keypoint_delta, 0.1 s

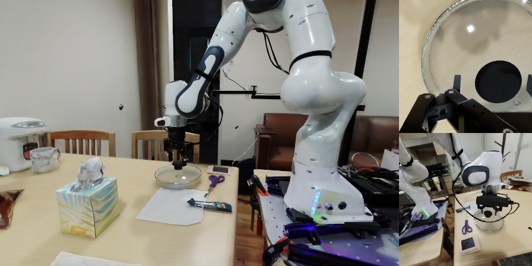R -95 330 830, 0 100 0, 77 0 -64, 80. Camera 408, 0 23 97, 100 -1 0

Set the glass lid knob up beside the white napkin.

R503473498505501493499499500
